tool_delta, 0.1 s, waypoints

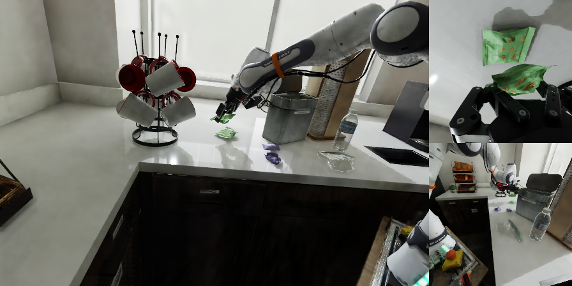R 70 310 957, -32 92 24, -59 1 -80, 71. Camera 389, 5 41 91, 99 -11 0

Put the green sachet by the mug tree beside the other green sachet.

R443482558497497494460
